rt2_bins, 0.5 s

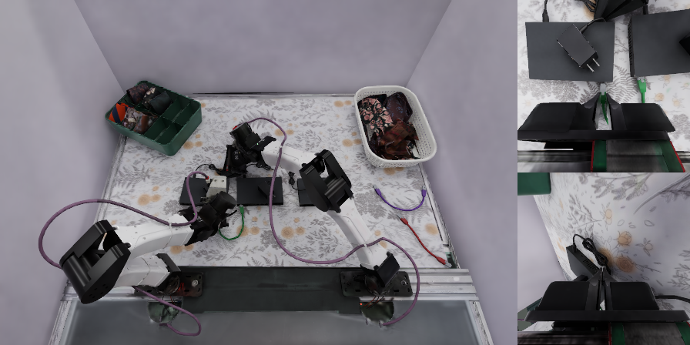R 370 170 15, 13 69 -71, 13 -72 -68, 0. L 218 171 21, 69 -1 -72, -5 -100 -3, 12. Camera -188 19 950, 52 2 -85, 0 -100 -2

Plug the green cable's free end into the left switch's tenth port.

0 127 128 128 128 129 127 255 128 128 127 128 129 128 255
